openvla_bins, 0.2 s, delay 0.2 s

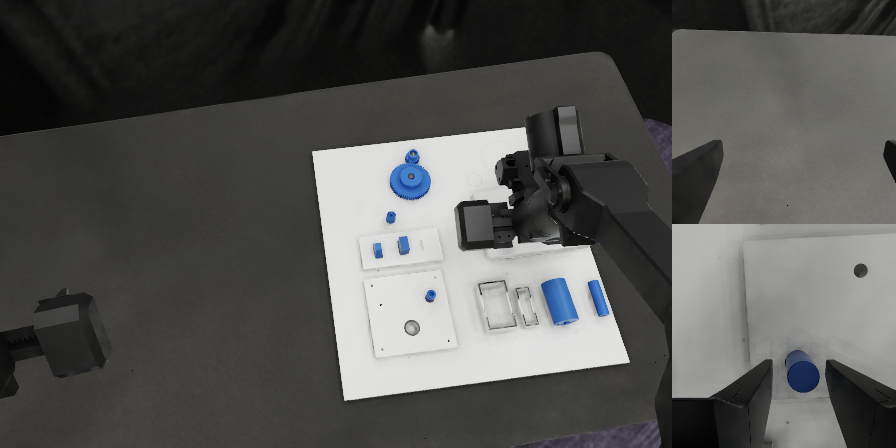R 246 10 771, -1 16 99, 100 -7 2, 29. L -292 78 500, -17 -37 91, 97 -20 10, 86. Camera 757, -1 -42 -91

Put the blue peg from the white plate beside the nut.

128 128 128 128 127 127 14 128 128 128 128 128 128 255
